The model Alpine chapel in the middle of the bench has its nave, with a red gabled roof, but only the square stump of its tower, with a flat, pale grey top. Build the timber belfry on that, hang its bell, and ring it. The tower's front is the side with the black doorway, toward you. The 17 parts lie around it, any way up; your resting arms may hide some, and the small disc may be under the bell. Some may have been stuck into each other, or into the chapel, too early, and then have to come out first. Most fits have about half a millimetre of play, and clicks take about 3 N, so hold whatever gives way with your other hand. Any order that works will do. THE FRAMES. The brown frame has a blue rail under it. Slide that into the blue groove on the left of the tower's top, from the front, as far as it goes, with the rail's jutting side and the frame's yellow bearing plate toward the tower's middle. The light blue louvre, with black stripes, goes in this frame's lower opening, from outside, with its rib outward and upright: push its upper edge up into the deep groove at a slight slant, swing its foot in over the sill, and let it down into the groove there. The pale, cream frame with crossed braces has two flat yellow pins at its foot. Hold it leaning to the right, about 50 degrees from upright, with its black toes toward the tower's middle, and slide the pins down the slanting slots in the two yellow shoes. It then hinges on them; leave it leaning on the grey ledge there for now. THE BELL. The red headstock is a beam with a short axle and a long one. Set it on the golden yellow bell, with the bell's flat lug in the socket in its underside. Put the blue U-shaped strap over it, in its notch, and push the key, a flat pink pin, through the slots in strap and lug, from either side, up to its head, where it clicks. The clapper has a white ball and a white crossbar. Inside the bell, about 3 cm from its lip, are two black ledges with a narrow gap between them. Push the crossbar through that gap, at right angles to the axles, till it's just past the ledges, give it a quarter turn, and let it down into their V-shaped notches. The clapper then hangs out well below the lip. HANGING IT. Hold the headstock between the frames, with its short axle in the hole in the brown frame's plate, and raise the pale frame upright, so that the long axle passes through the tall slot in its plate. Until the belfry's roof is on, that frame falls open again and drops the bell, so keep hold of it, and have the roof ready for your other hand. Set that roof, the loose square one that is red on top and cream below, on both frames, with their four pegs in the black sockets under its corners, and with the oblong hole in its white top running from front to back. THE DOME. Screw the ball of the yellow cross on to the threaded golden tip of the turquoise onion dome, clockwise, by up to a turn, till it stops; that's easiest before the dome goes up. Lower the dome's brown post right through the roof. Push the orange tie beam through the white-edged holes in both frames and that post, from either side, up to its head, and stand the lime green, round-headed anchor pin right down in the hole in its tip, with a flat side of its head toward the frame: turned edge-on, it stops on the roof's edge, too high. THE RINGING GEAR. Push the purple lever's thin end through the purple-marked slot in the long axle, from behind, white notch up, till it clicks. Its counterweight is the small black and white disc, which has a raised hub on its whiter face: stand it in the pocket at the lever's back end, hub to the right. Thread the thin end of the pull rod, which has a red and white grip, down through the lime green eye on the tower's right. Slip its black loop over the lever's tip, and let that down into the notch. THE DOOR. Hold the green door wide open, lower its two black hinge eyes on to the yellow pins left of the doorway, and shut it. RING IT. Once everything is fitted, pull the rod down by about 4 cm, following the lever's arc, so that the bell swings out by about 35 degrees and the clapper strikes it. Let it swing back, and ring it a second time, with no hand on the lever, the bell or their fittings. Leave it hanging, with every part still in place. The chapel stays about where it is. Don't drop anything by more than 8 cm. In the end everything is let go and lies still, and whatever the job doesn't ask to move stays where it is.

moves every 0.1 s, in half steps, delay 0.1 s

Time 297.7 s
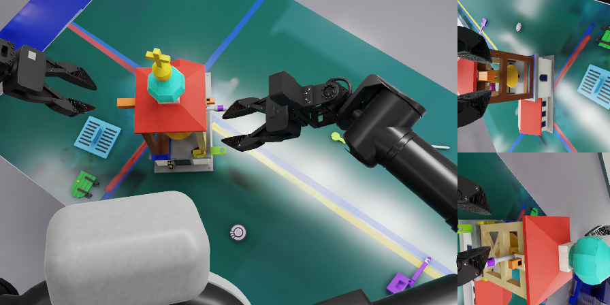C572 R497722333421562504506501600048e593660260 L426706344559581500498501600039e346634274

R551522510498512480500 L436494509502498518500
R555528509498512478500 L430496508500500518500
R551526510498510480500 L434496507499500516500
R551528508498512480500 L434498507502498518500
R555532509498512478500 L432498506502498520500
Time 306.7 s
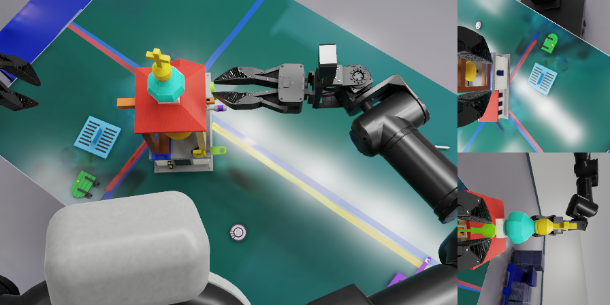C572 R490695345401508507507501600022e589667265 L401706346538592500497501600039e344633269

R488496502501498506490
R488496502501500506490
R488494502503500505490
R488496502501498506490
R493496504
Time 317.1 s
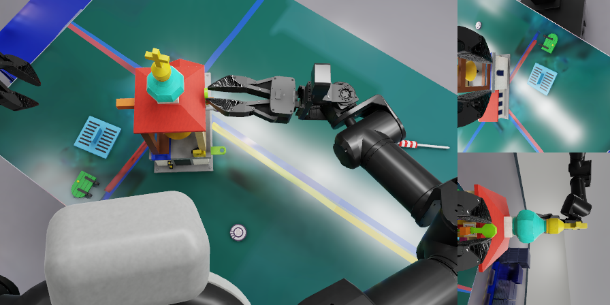C572 R487703345400497509509500600023e584676267 L401706346538592500497501600039e344633269

R500502500500500500520
R500498500500500500509
hold
hold
hold
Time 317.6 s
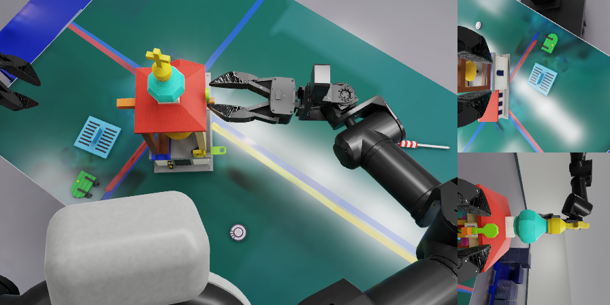C572 R487703345400497509509500600043e585675266 L401706346538592500497501600039e346631272

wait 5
R526502499 L522512508495486507495
R552502496 L544526516491474514495
R573506498499502486500 L551532512489474518495
R575506497499500474500 L543536512489474516500
R559496498500500478500 L529528511492482512500
R556494497500500478500 L518534507494482511500
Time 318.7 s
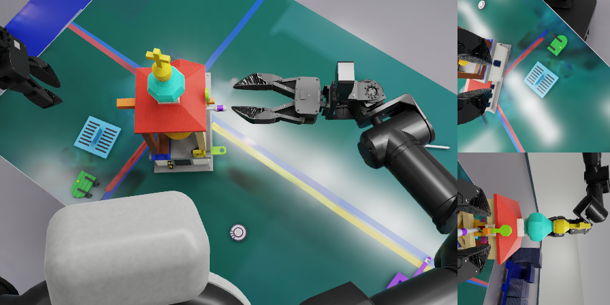C572 R502704344401510509510500600043e590669262 L411713350527596500474507596034e355625283

R564500491498498472500 L511546506493476514500
R559496498500500478500 L511542502492480512500
R557494499500500478500 L507542503492480510500
R564500493498498472500 L505550503490474512500
R557494499500500478500 L504544501492480512500
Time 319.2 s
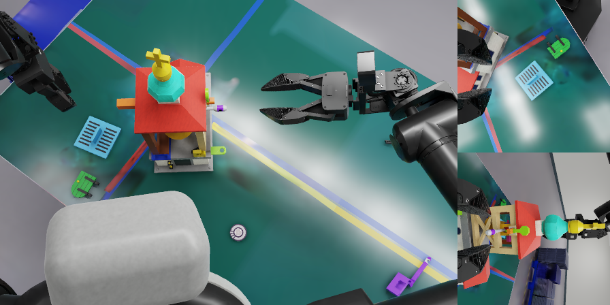C572 R518705342406533508509501600043e594661257 L412724350516599498453509588034e364626293

R555494499500500478500 L504544501492480512500
R564500495499500474500 L500550502490474512500
R559494500502500477500 L502544500492480510500
R557494499500500478500 L500544500492480512500
R567498497499500474500 L500550500491474514500
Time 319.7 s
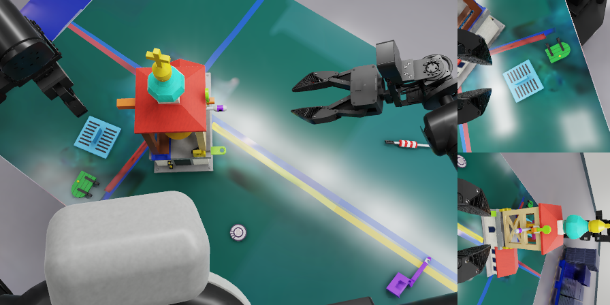C572 R532706341415551507509501600043e597655253 L413735350507600494436509577034e374631302

R559494498500500478500 L500546500492480512500
R557494499500500478500 L498546502494480509500e546514525
R567498497498500472500 L498552500492474512500e555518528
R559494500500502478500 L488546500493478514500
R527492503500500490500 L490550500491476514500
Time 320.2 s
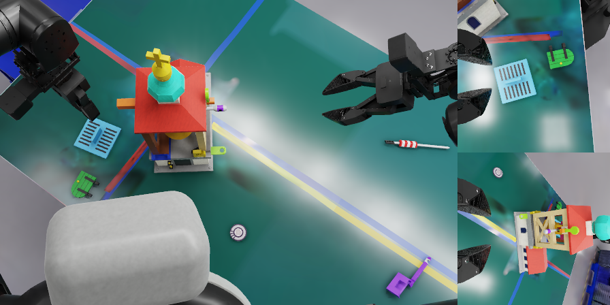C572 R547705340428569506509500600043e598652251 L413746350499599488422507562034e385637308

R508498500 L494554499491474514500
L496546499492482512500
L493538497494486509500
L495532497496486509500
L495532495495490507500e532520508
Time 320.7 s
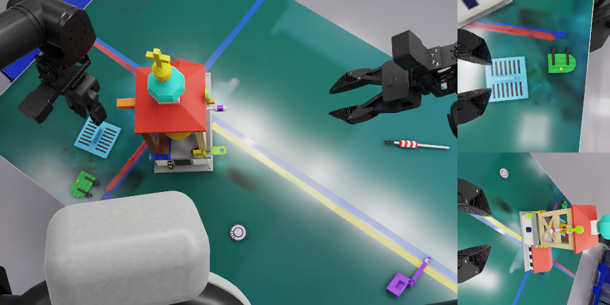C572 R548705340429570506509500600043e598651251 L413756350493598481412503547034e395645312

L495526497497492505500e527514505
L491520498499494506500
L491516498499494504500
L496514499498494502500
L498514498496496503500
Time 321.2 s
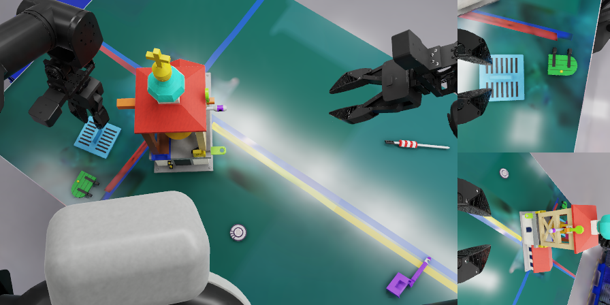C572 R548705340429570506509500600043e598651251 L413761350492597479409501542034e401649313

L497514496496496503500
L498514498499496504500
L496510499
L498506498
hold
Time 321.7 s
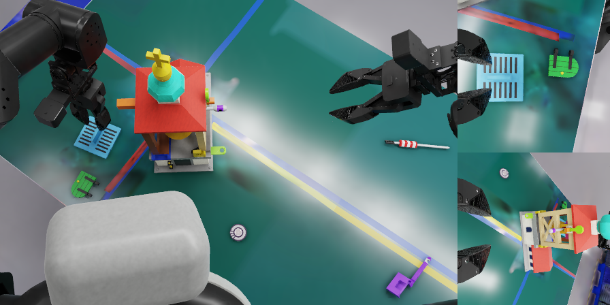C572 R548705340429570506509500600043e598651251 L412763349490597478408500540034e403652313

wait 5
L497516495
L496530493
L495534487
L494518493
L495514495
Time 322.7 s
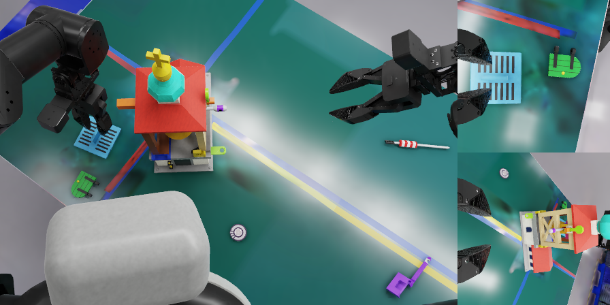C572 R548705340429570506509500600043e598651251 L412768348490597478408500540034e403655313

L497516495
L495518495
L495514495
L495512497
L497512496
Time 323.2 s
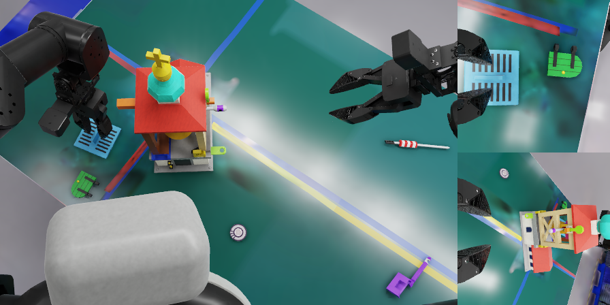C572 R548705340429570506509500600043e598651251 L412772347490597477408500540034e403657313

L497512496
L495510497
L496506499
hold
hold
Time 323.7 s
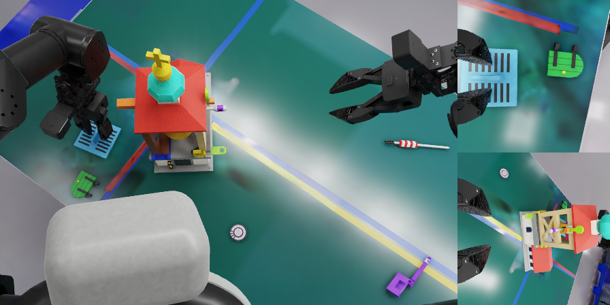C572 R548705340429570506509500600043e598651251 L411774347490597478408500540034e403658313

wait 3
L500500500498500500467
L500500500498500500467
L502500502500500500475
L502498502500500500493
L502498500500500500493
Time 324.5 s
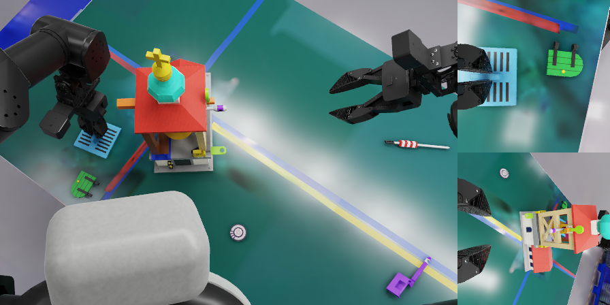C572 R548705340429570506509500600043e598651251 L411774347490597477408500540008e403658313

L500500500500500500493
hold
hold
hold
hold
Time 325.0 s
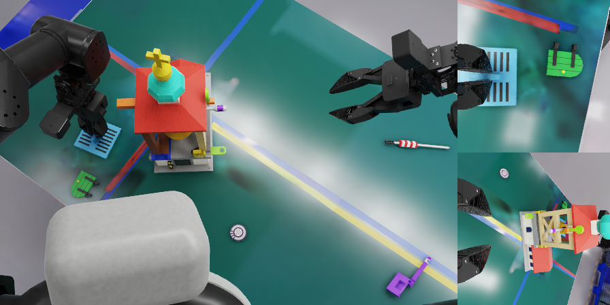C572 R548705340429570506509500600043e598651251 L411774347490597477408500540008e400656312

L502472502503504495493
L502444502506506491493
L509440502513512481493
L516456501515518474493
L521464492516522470493
L525464495518522470493
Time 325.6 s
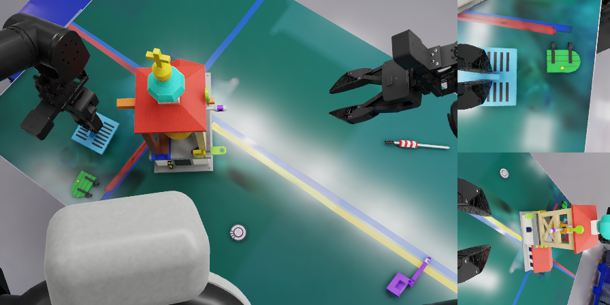C572 R548705340429570506509500600043e598651251 L413762347505599490416510553008e382644307

L525464493517520472493
L527466493517520472493
L525466495519522472493
L525468493518522470493
L525468493516520470493
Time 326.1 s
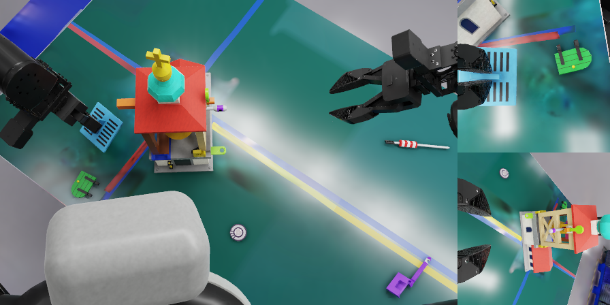C572 R548705340429570506509500600043e598651251 L418756347526596502430518569008e365641297

L525468493517520472493
L525468495519520472493
L525470493517520472493
L525474491517520474493
L527474493517520474493
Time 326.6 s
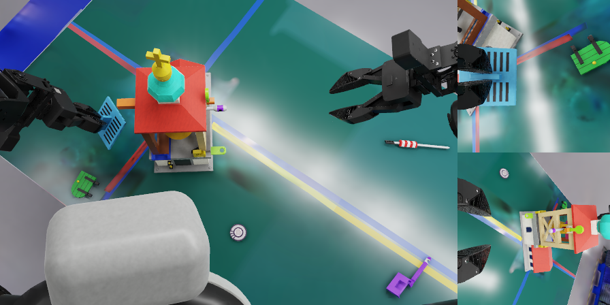C572 R548705340429570506509500600043e598651251 L424748347550586510449520584008e353643286

L529478490517520472493
L527482491517520472493
L528486488515520473493
L529490490515520474493
L527496493517518474493
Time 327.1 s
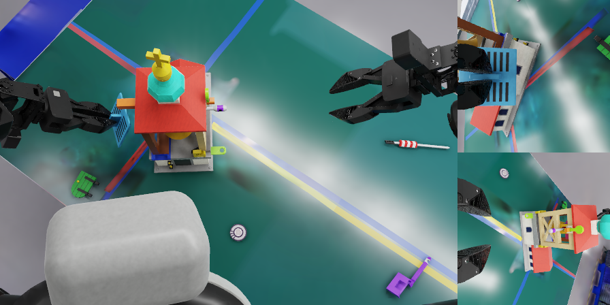C572 R548705340429570506509500600043e598651251 L434742345573567511474514595008e348649280

L529498492517518474493
L529502492515520474493
L531502494516520476493
L520504496509512486493
L516504497504508491493
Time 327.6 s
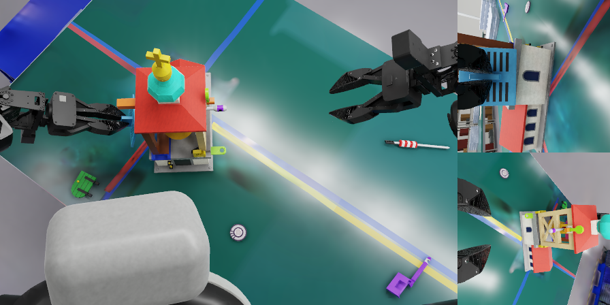C572 R548705340429570506509500600043e598651251 L440741344586551506490505599008e350655282

L518498500506506491493
L520500500506506491493
L516502499505504493493
L514500499503504495493
L512498500503504495493
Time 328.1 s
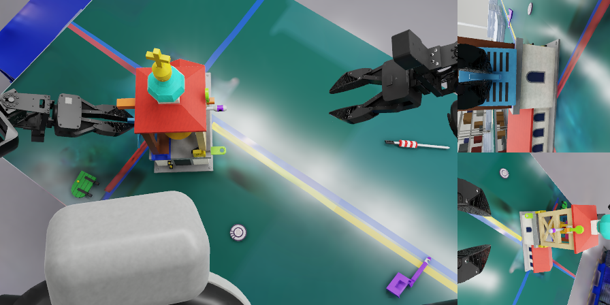C572 R548705340429570506509500600043e598651251 L444741344589546505494502600008e352658285

L515498501503506495493
L514500499503506495493
L511498502
L504498501
hold
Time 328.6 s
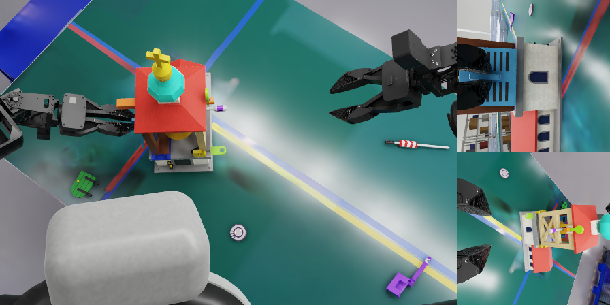C572 R548705340429570506509500600043e598651251 L446741344590543503497500600008e354660286

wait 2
L502498500500500498493
L502498498
L504500499
L506500499
L506498499
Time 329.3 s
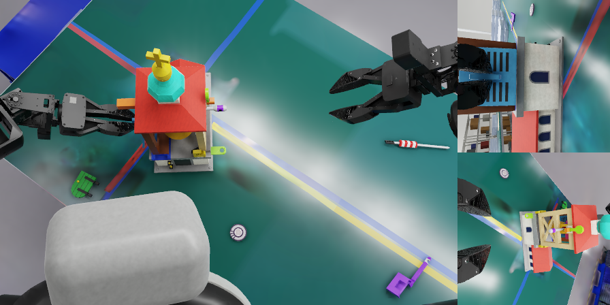C572 R548705340429570506509500600043e598651251 L446741344590543503497500600008e354660287

L504498499
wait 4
L502500500
L504500499
L504500499
L506500499
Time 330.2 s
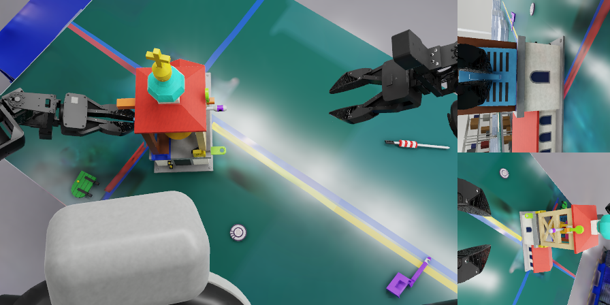C572 R548705340429570506509500600043e598651251 L447741344590543503497500600008e354660287

L506500499
L506500499
L506500499
L506500501
L510500500
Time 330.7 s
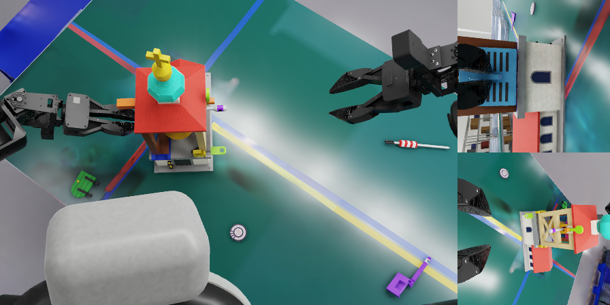C572 R548705340429570506509500600043e598651251 L448741344590542503497500600008e355660287

L512500500
L508500498
hold
hold
hold
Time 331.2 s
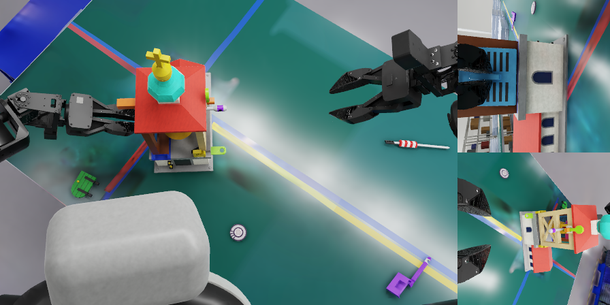C572 R548705340429570506509500600043e598651251 L450740344591542503497500600008e355660288

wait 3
L502496500499500496493
L502492502
L500496500
L502494500501500496493
L502488502501500494493
L502488502500500492493
